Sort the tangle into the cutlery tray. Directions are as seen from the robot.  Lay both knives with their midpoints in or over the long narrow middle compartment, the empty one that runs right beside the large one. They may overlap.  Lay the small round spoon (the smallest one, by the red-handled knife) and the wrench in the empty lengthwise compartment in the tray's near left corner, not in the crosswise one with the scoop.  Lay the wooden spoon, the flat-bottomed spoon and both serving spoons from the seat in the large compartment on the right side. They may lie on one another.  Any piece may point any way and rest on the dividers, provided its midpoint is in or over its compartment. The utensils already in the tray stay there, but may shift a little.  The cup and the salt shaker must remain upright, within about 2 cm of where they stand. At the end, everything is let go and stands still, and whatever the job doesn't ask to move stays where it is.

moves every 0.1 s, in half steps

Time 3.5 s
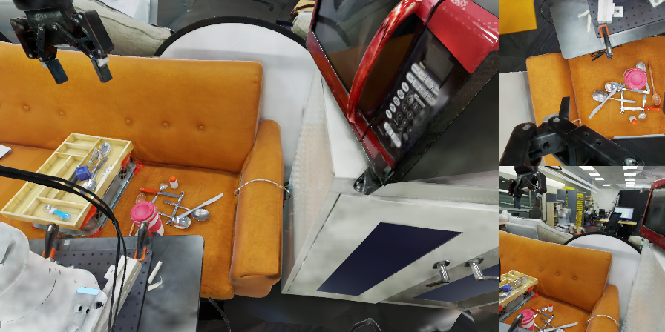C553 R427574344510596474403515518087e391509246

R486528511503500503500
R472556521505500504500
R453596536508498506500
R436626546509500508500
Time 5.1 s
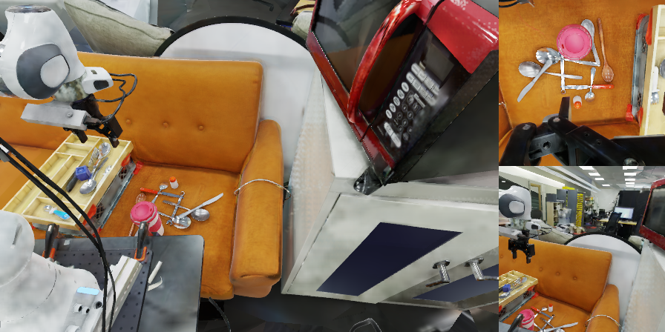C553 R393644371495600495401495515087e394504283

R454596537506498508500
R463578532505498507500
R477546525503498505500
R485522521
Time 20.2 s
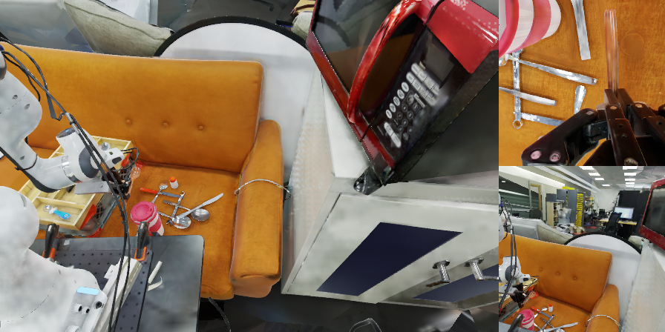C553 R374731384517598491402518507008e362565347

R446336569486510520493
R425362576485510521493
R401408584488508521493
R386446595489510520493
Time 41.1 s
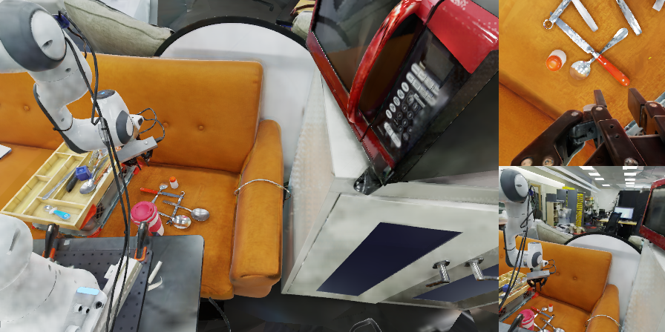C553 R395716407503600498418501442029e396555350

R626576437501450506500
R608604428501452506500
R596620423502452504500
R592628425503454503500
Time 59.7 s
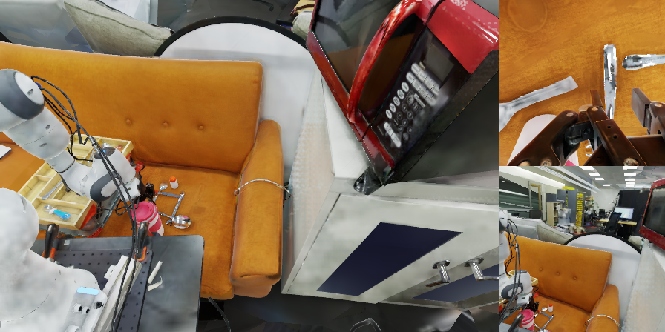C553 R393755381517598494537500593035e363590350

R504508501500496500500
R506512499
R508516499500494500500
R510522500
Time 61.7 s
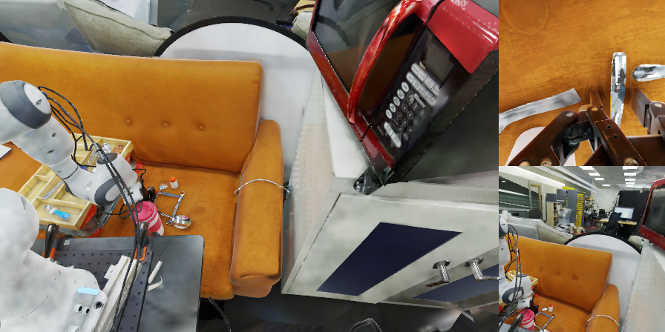C553 R393762380517598493534500594035e363597350

R500500500500500500500
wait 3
R501500498500500500465
R501500498500500500465
R501500498500500500467
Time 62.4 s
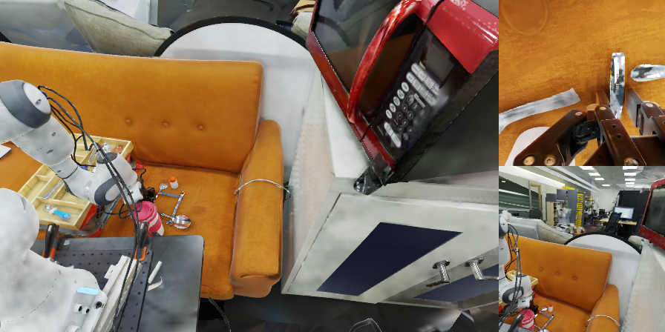C553 R393761380517598493534500594019e363596350

R500496497500500500477
R501498496500500500486
R501498496500500500486
R501498496500500500487
R501498496
R501498496
R501498496
R501498496
R497486503
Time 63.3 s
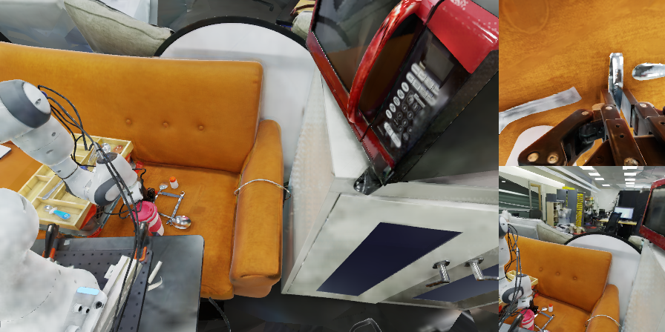C553 R393761380517598493534501594014e363596350

R496474512
R491432521
R489394527
R491406521
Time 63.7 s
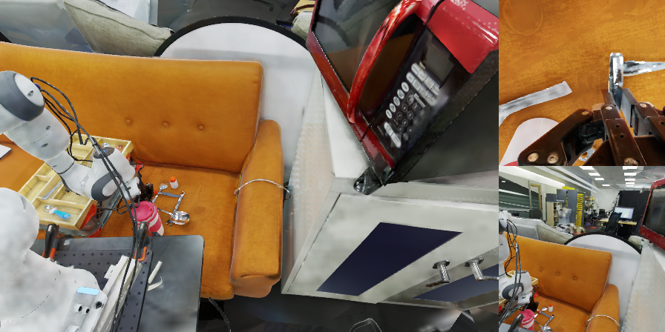C553 R392754383517598495534499594014e362590350

R494430508
R497462497
R503486490
R506498492
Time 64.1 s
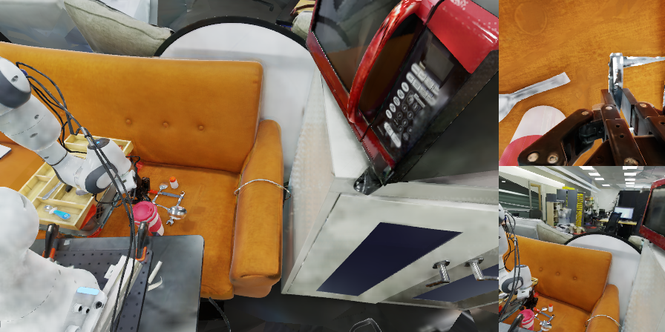C553 R391747384516598494534500594014e361583350

R505502497
hold
R501500506
R499502504
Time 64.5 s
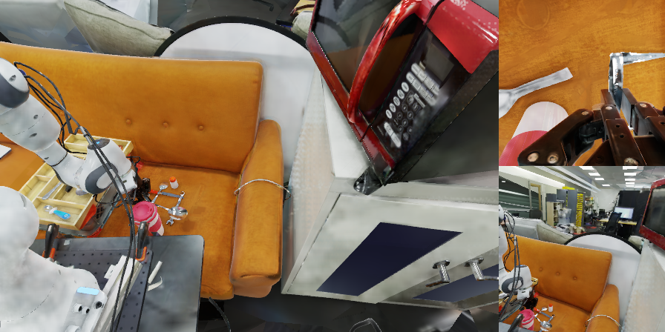C553 R391747383517598493534501594014e360583349

R499502504
R499502504
R499502504
R499502504
R499504504
R497504503
R481476510502480504490
R465450518503460505490
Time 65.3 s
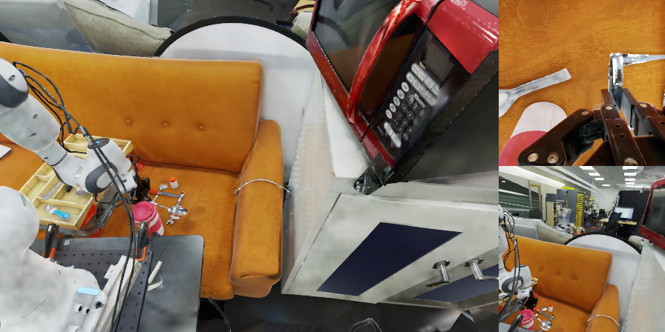C553 R391747384517598493533501594014e360583349

R450424524502440507490
R440402523501430508490
R439388518501426508490
R440382513501424508490
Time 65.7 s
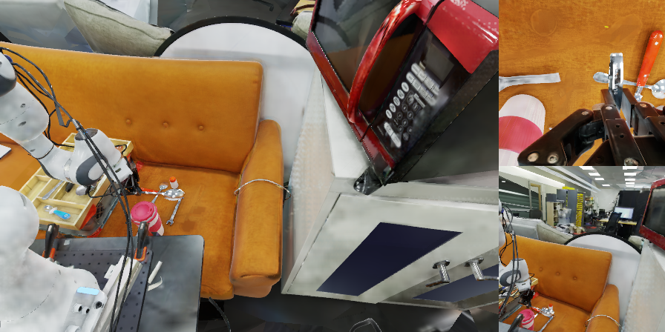C553 R382736390514599500500500600014e360572348

R441382509499422507490
R442384507498422509490
R441392509498422509490
R438400509496422507490
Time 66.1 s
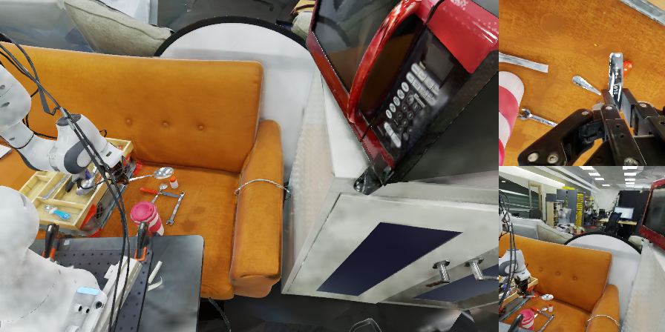C553 R373722395510599504463500593014e361559345

R430416510495422509490
R425428513494422508490
R417446520494422508490
R410462525495422506490
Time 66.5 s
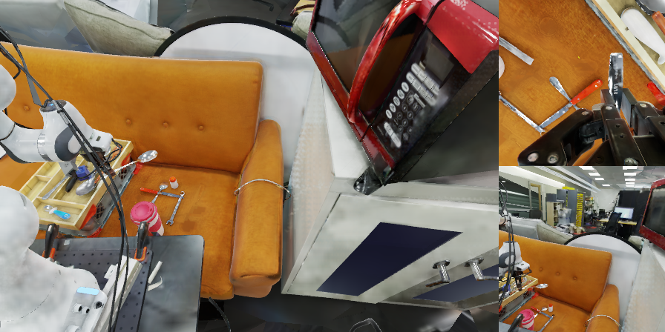C553 R361713398505600504432501573014e362551342

R404476535495422506490
R398488543493422505490
R404510545493422505490
R412530547495424503490
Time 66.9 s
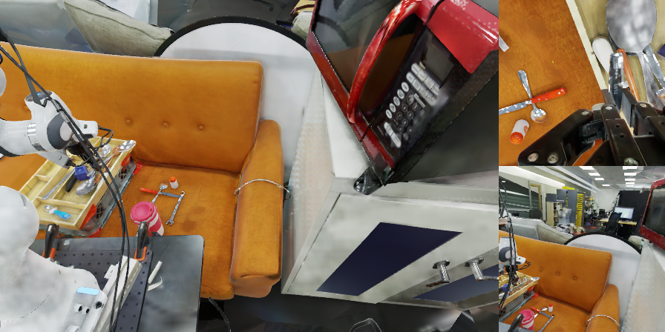C553 R347710402501600500410501544014e361551342

R434550539497436503490
R455564533497450503490
R474568525500468503490
R487564523500480503490
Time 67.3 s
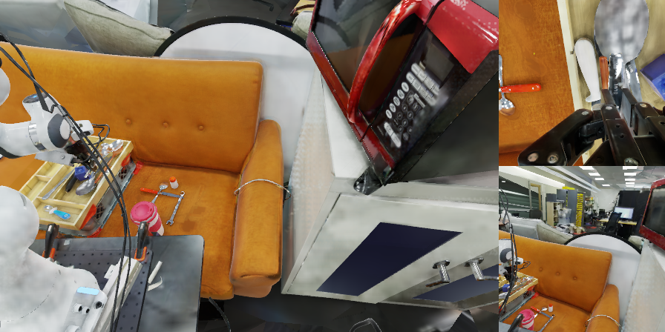C553 R340717404501600499403502523014e359558344

R492554519500488503490
R493546518502490504490
R492536516502492504490
R493528515502492504490
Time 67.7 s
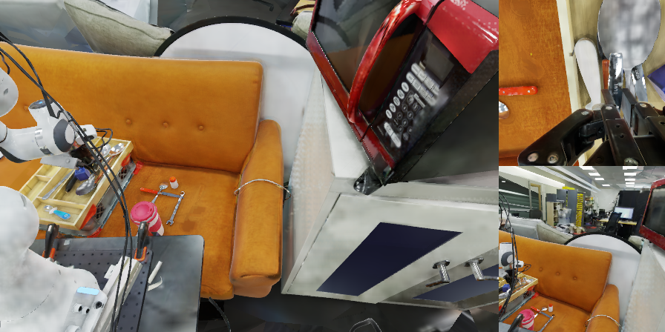C553 R340722405502600498402502521014e359563345

R493524515503494505490
R493520512503494505490
R496518512503494505490
R497516510503494503490
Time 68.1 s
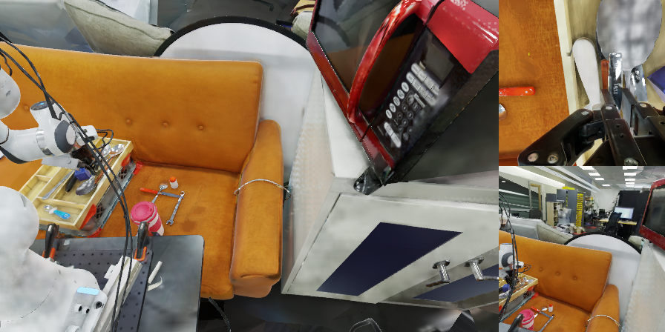C553 R340724405502600498402502521014e359565346

R497514510503494503514
R497514510503494503511
R497512510503494503511
R497512510505494504500
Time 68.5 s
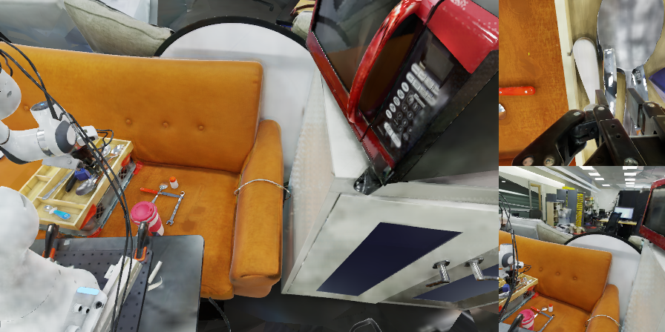C553 R340724405502600498402502520025e359565346

R497510510505496504500
R496508507
R498504506
R497500503
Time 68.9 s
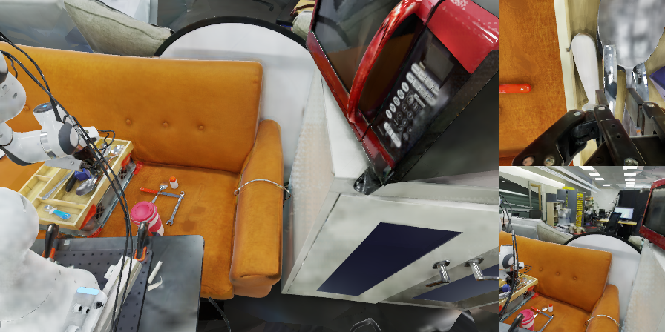C553 R340726406500600499402500519025e360567347

R496498502
hold
hold
hold
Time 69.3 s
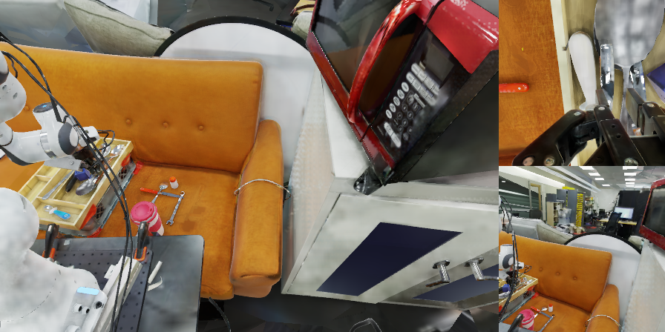C553 R339726407500600500402500518025e360566347

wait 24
R501462498
R501428498
R540404473487494500500
R580394446474490497500
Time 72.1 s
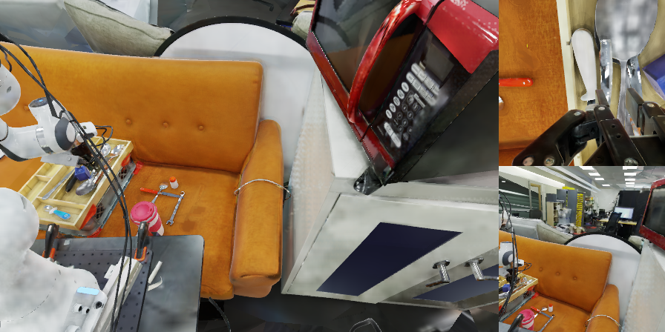C553 R341719406501600498402501518025e362561346

R626420425465484495508
R655448420463482495508
R658500414460478496510
R646542410460476496500
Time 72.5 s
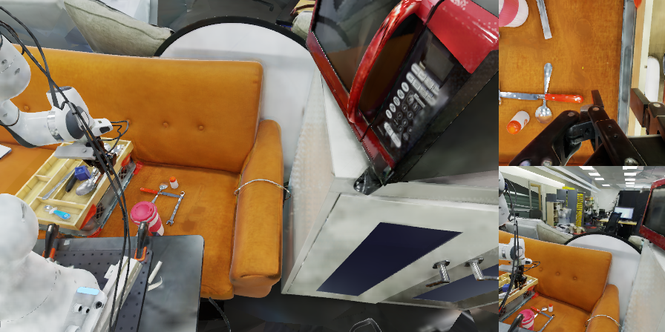C553 R363712395506598480401508510035e371552346

R608590412461476494500
R574626419463474495500
R547656427464474494500
R534672440467474493500
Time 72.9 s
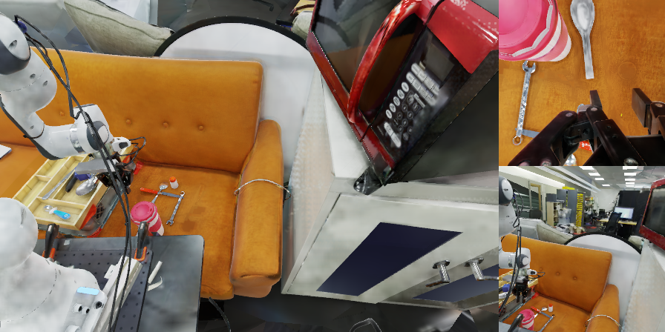C553 R376726379512592463401512497036e375562350

R529668454469478493500
R529658464472480493500
R523632478478482495500
R520610488483484496500
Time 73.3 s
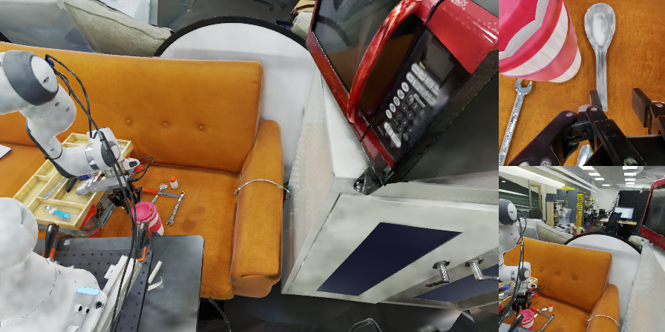C553 R381745370519586452402515487036e374581354

R510574500488488498500
R504546511493492499500
R500526516496494499500
R499516514497494500500
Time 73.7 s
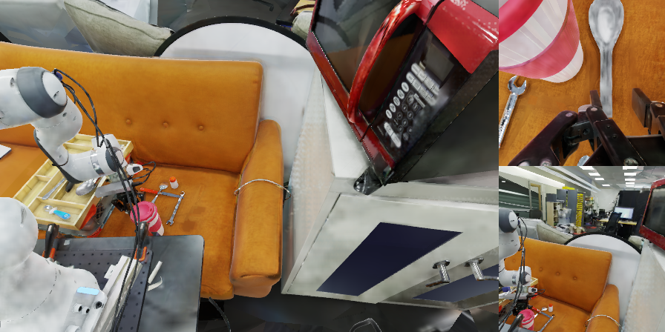C553 R382751369521584450402515484036e374588354

R498512512
R499514507
R499514504
R499512502
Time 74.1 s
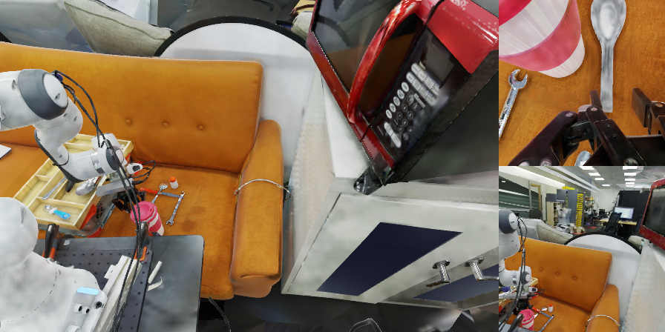C553 R382752371522584450403515482036e374590354

R499508502
R497504500
hold
hold
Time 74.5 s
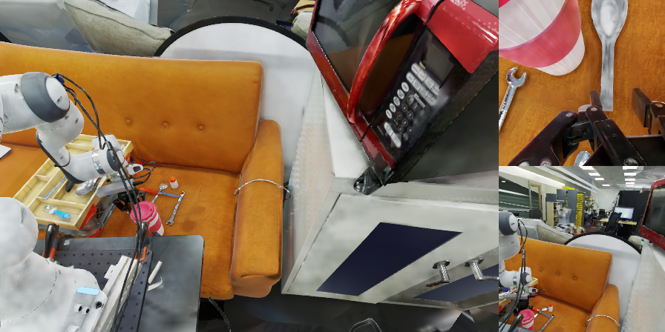C553 R382753371522583450403515481036e374591354

R498496499
R498496499
R498496499
R498496499
R498496499
R498496499
R498496499
R498496499
R498496499
R501496498
R501496498
R501496498
R501496498
R502498494
R504502488
R505502484
R507506482
R507506482
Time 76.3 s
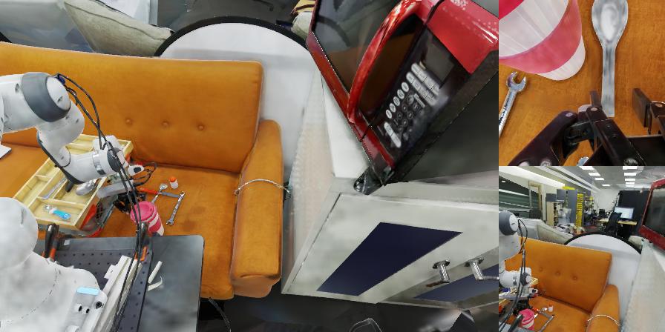C553 R383754369522583449403515482036e374591354

R507508485
R506512489
R505518494
R503520497
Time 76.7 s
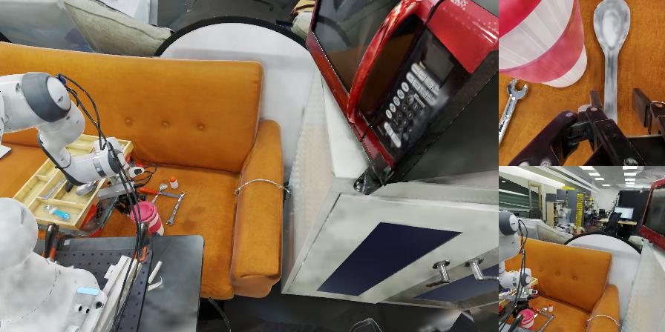C553 R384754367522582448403515482036e374591354

R501526498
R500532500
R502534501
R500536503
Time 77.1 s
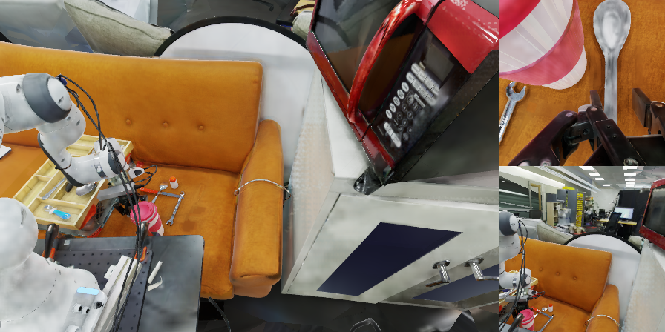C553 R384754366522582448403515482036e374592354

R501538506
R501538508
R500540510
R500540510
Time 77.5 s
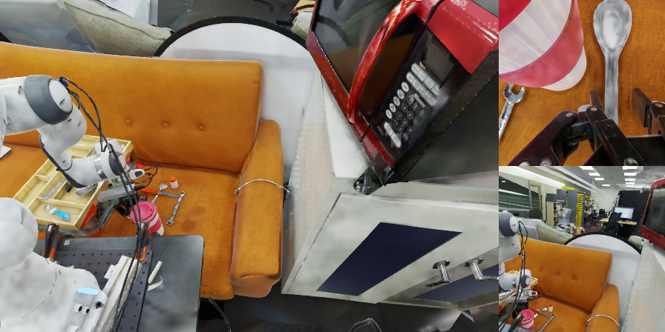C553 R384756366522582447403515482036e374593354

R500542510
R500542510
R498542512
R498542512
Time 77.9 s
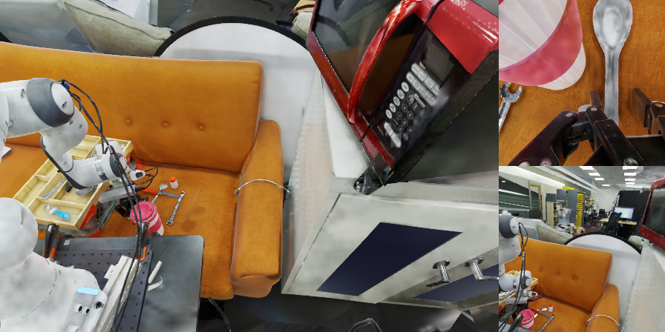C553 R384758366522582448403515482036e375595354

R498542512
R500542510
R500542510
R500542510
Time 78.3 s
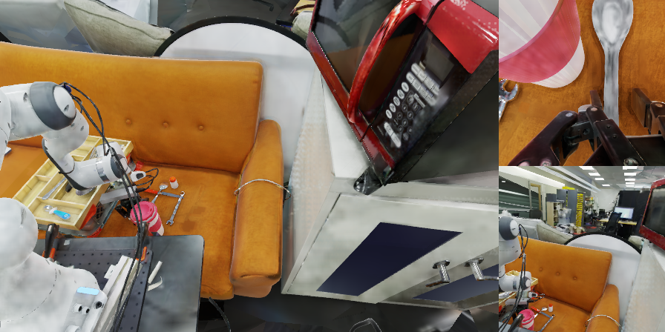C553 R384759366522582448403515482036e375597353

R500540510
R500500500500500500500
hold
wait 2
R500500500500500500464
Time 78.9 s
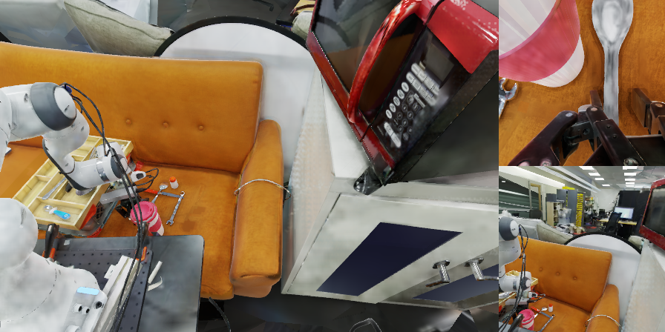C553 R384760366522582448403515482035e375597353

R500500500500500500464
R500500500500500500467
R500500500500500500477
R500500500500500500485
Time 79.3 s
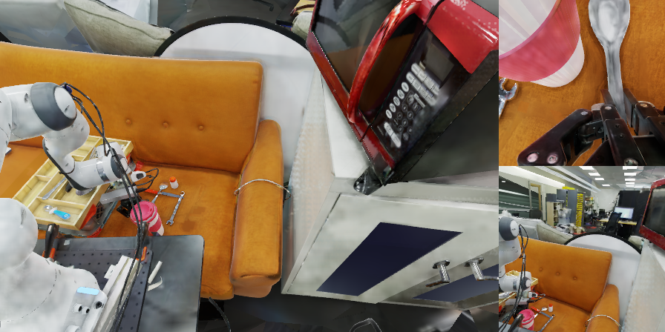C553 R384760366522582448403514482015e375597353

R500500500500500500485
R500500500500500500485
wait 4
R494488498503500500490
R488476496504500501490
R481434492
R475396490
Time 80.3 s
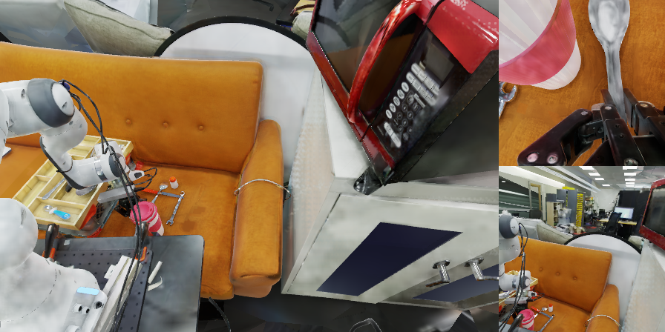C553 R382756366521582448403513482015e375593354

R482408490
R489432491505500497490
R498464490505500497490
R502488488505500497490
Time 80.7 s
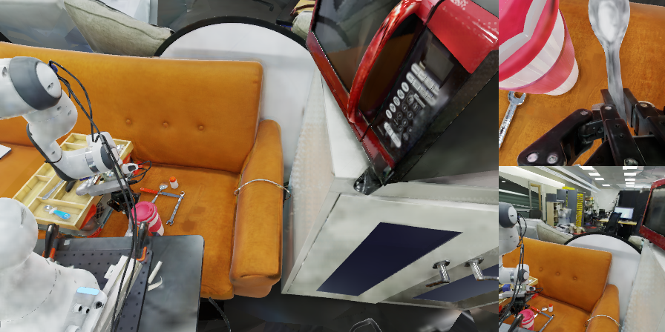C553 R380745365521582447403513481015e374583354

R502502491505500497490
R500506497507500495490
R502504501505500497490
R501502506
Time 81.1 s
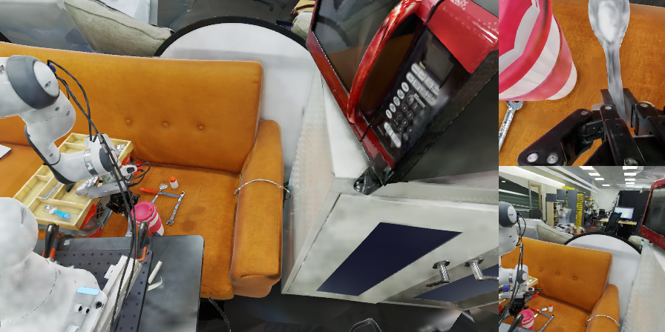C553 R379746364521583449403514482015e373582354

R505500507
R505498507
R505498504
hold
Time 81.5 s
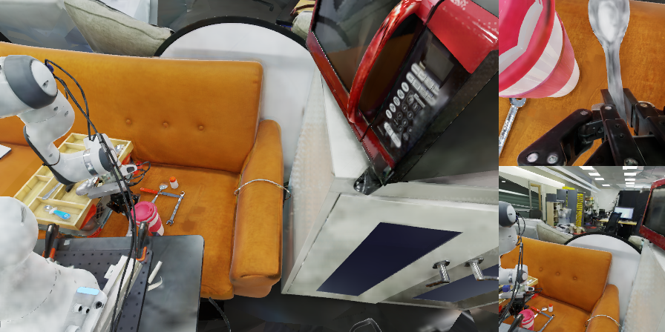C553 R380746365522584450403515482015e372582354

hold
hold
hold
R489474517499504502490
R479446535497508503490
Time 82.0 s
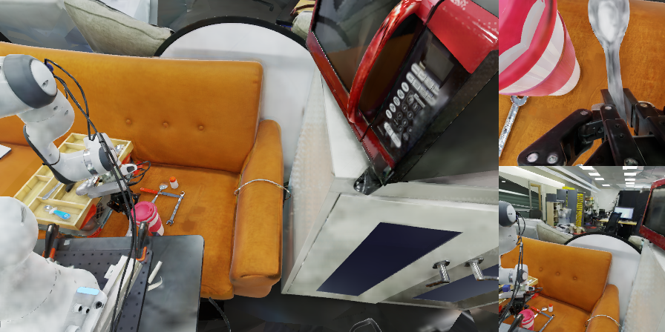C553 R380745366522584450403515482015e373580354

R468408559498514506490
R458378574496518507490
R447360584494522511490
R442354587493524512490
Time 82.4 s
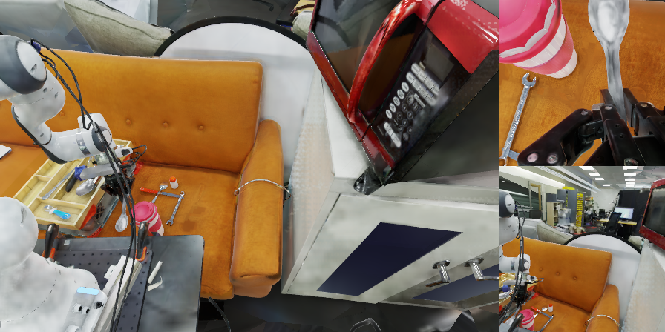C553 R375729377518584450402514488015e374571353

R427370593493526515490
R414388595493528515490
R392422598493528515490
R375452599493526515490
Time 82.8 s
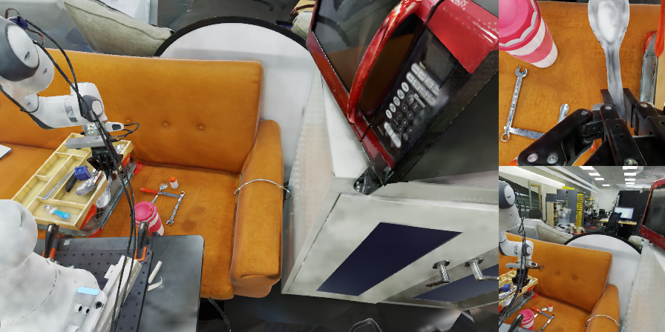C553 R366712390509585448400510497015e376562351

R362482599494524513490
R358506598494524513490
R374538591494522513490
R392560585496520512490
